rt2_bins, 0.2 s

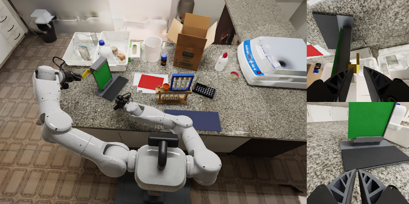R 487 342 55, 61 68 -41, 77 -63 11, 5. L 525 570 253, 69 -19 -70, 27 96 1, 28. Camera -166 30 1079, 54 3 -84, 8 -100 1

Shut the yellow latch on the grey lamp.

0 129 141 123 133 138 126 246 136 127 119 128 129 126 176
